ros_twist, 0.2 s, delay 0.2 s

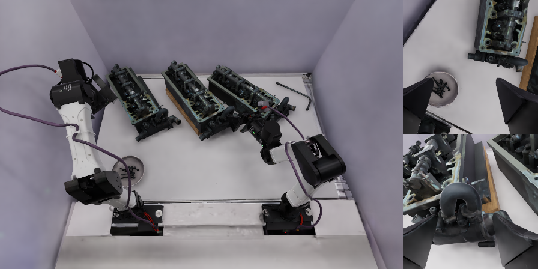R 385 -109 147, 84 55 0, 49 -76 -42, 77. L 318 404 311, 55 26 -80, 63 -75 19, 86. Camera -169 40 963, 49 0 -87, -1 -100 -1

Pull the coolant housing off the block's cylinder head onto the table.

right_twist: {linear: {x: 0.027, y: 0.019, z: -0.019}, angular: {x: 0.00, y: 0.03, z: -0.01}}
right_gripper: {position: 0.077}
left_twist: {linear: {x: 0.000, y: 0.000, z: 0.000}, angular: {x: 0.00, y: 0.00, z: 0.00}}
left_gripper: {position: 0.086}
